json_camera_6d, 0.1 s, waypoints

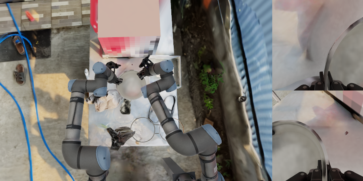R 21 -122 1419, -55 8 83, 52 -75 41, 11. L -134 -53 1404, 26 25 93, 95 9 -29, 9. Camera 1468, 0 -17 -99
{"right": {"position": [0.021, -0.122, 1.419], "rotation": [-0.658, -0.659, -0.365, 0.520, -0.748, 0.413], "gripper": 0.011}, "left": {"position": [-0.134, -0.053, 1.404], "rotation": [0.161, -0.963, 0.218, 0.952, 0.093, -0.292], "gripper": 0.009}}

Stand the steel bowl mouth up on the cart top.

{"right": {"position": [0.021, -0.145, 1.378], "rotation": [-0.651, -0.663, -0.371, 0.525, -0.745, 0.411], "gripper": 0.000}, "left": {"position": [-0.134, -0.076, 1.363], "rotation": [0.159, -0.963, 0.216, 0.952, 0.091, -0.292], "gripper": 0.000}}
